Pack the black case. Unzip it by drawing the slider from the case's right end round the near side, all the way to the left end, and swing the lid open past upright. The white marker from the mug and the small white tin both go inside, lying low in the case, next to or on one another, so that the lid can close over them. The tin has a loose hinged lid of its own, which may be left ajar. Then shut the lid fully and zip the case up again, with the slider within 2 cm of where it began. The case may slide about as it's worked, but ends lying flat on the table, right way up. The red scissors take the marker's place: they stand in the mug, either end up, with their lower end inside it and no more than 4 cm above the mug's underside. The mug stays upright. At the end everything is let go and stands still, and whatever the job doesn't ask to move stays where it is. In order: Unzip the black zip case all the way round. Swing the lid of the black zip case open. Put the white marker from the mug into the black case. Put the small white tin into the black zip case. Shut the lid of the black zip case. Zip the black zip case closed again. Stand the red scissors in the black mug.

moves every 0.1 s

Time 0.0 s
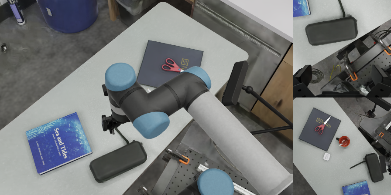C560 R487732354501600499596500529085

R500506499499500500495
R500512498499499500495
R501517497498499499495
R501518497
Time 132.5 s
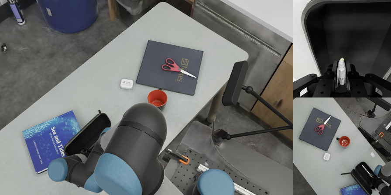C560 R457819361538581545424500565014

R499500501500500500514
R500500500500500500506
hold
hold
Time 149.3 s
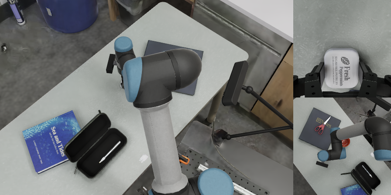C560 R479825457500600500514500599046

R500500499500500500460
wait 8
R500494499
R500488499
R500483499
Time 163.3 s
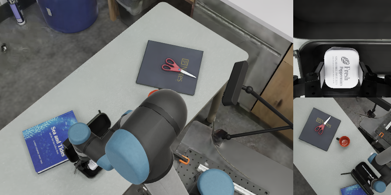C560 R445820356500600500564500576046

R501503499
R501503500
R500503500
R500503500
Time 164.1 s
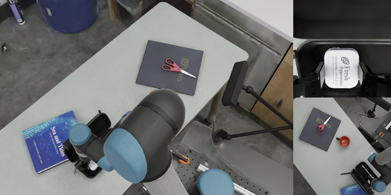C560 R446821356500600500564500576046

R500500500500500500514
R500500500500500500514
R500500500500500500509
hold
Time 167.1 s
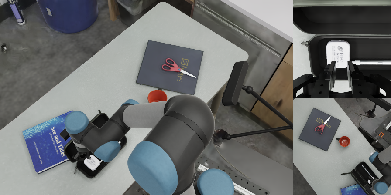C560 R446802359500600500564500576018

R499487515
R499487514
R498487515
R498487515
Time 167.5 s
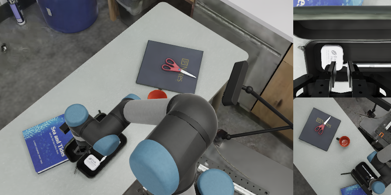C560 R446799364500600500564500576018

R498486515
R499488513
R499488513
R499489514
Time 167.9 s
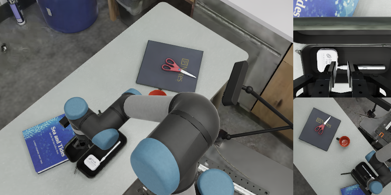C560 R446795368500600500564500576018

R498487515
R498488515
R498488515
R499488516
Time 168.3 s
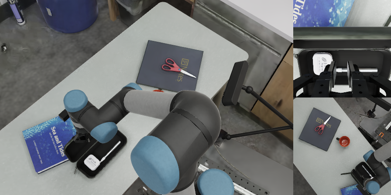C560 R446792373500600500564500576018

R499488516
R499488514
R495491513
R491493513
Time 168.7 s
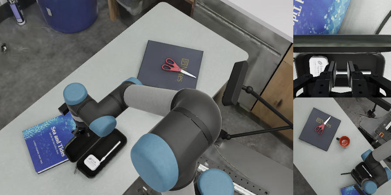C560 R445789378500600500564500576018

R489495514
R489496514
R489496514
R489497514
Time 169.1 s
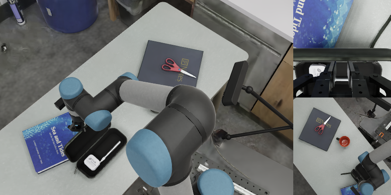C560 R441788383500600500564500576018

R489497513
R492498510
R492502508
R492508506
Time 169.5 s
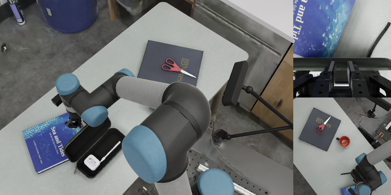C560 R438789386500600500564500576018

R490511507
R489511506
R489511506
R489511506
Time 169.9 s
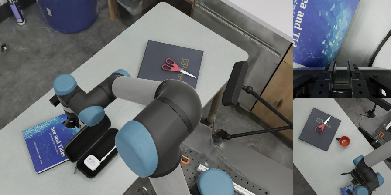C560 R435793388500600500565500576018

R491508505
R498506499
R505505494
R510506490
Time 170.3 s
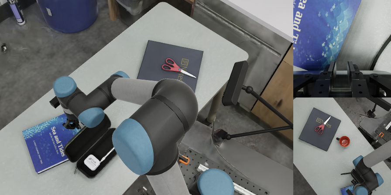C560 R435796387500600500565500576018

R510505491
R511501490
R512498490
R512495490
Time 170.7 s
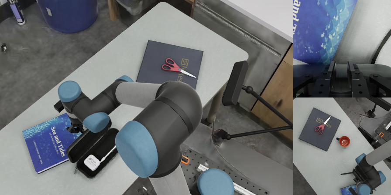C560 R439797384500600500564500576018

R512495490
R510495492
R510497491
R511497491
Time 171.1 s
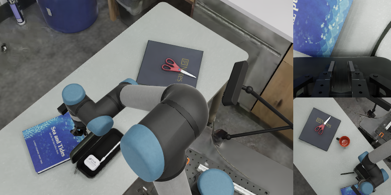C560 R443797380500600500564500576018

R512498490
R513497490
R510498492
R510499492
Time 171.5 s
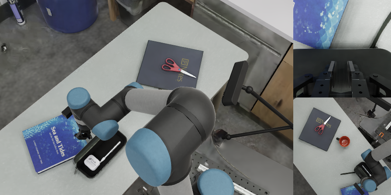C560 R447796377500600500564500576018

R510501492
R512503490
R512503490
R510502492
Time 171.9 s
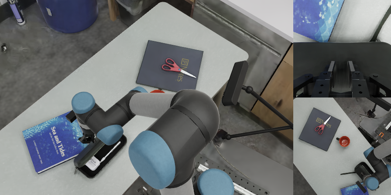C560 R451798373500600500564500576018

R508503493
R507504494
R508505494
R507505494
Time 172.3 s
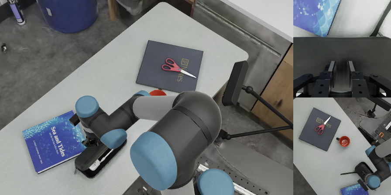C560 R454800371500600500564500576018

R506504495
R505503495
R505503496
R504503496
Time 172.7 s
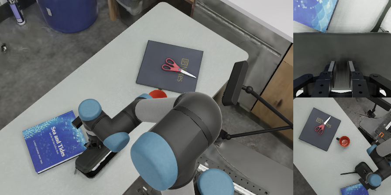C560 R456802369500600500564500576018

R504503497
R503504497
R503504498
R502503498
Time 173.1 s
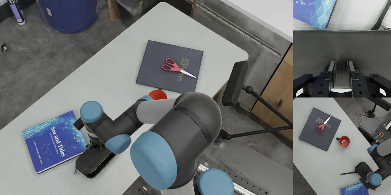C560 R457804368500600500564500576018

R502503498
R502503498
R502503498
R502503498
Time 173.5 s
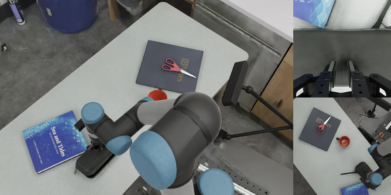C560 R458804368500600500564500576018

R502503499
R502502499
R502502499
R501502498
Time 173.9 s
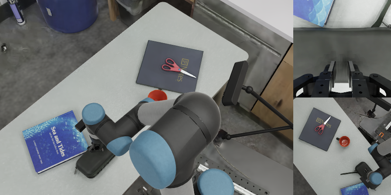C560 R459805368500600500564500576018

R501502498
R501502498
R502503498
R502503499
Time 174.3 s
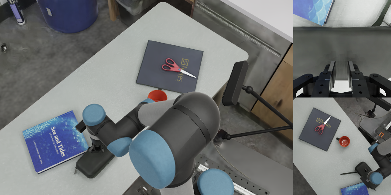C560 R459806367500600500564500576018

R502503499
R501502499
R501501499
hold
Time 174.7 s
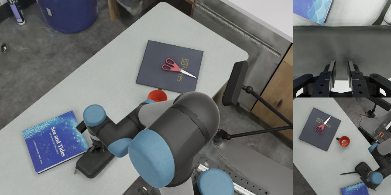C560 R459807367500600500564500576018

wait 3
R495500496500507500500
R490500493501513500500
R489500493502514500500
R489500493503513500500
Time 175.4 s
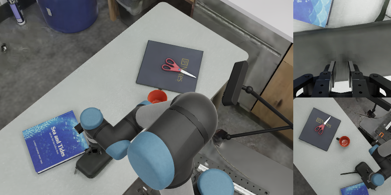C560 R457807365500600502574499567018

R488500493503514500500
R488499493502514500500
R487499494502513500500
R487499493502512500500
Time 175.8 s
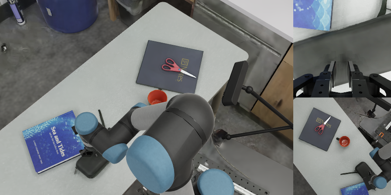C560 R453807362501600504584497553018

R485500492502513500500
R490500495501508500500
R490500495502511500500
R490500494503516500500
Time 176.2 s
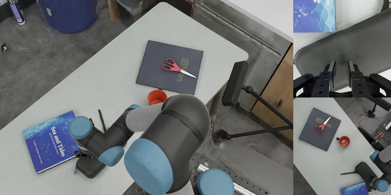C560 R449807359501600506591497541018

R486500492504521500500
R485500492503521500500
R489499495502513500500
R490499494502513500500
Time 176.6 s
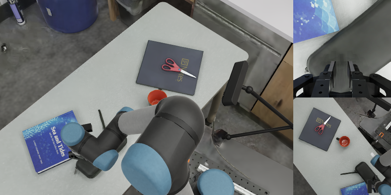C560 R445807357503600509598496519018

R489500494502514500500
R489500494502514500500
R489500494502514500500
R489500493503515500500
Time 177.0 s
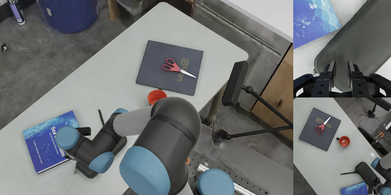C560 R441807354504599511600496501018

R489500493503514500500
R489500493503514500500
R488500493502516500500
R490500494502513500500
